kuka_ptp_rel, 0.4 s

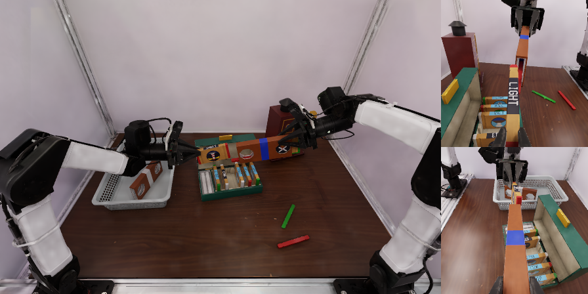R joints 11 99 89 -54 -64 -64, 341 -182 265, 2 92 -40, 100 -1 4, 21. L joints -24 103 54 40 61 5, 344 86 212, 9 -99 -7, -100 -9 4, 12. Camera -176 10 659, 77 0 -63, 0 -100 0

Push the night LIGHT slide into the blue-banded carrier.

R: PTP_REL {A1 0.01, A2 0.09, A3 0.08, A4 -0.06, A5 -0.06, A6 -0.11}
R: GRIP(0.0)
L: PTP_REL {A1 -1.25, A2 1.67, A3 0.50, A4 0.54, A5 -0.62, A6 -0.13}
L: GRIP(0.0)
